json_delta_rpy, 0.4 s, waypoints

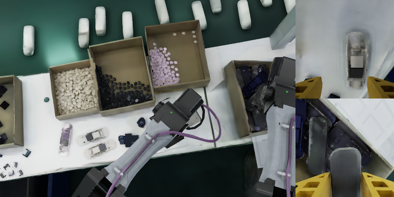R 305 -421 136, 7 -29 -95, -73 -66 15, 30. L 298 -123 53, 6 0 -100, -93 -36 -6, 46. Camera 149 -44 1107, 23 -4 -97, -15 -99 0

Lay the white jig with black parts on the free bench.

{"right": {"position": {"x": -1.9, "y": -2.5, "z": 2.6}, "rotation": {"roll": -0.9, "pitch": 0.1, "yaw": -1.6}, "grip": 0.20}, "left": {"position": {"x": -19.0, "y": -3.0, "z": -5.4}, "rotation": {"roll": 0.4, "pitch": 3.6, "yaw": -0.3}, "grip": 0.49}}
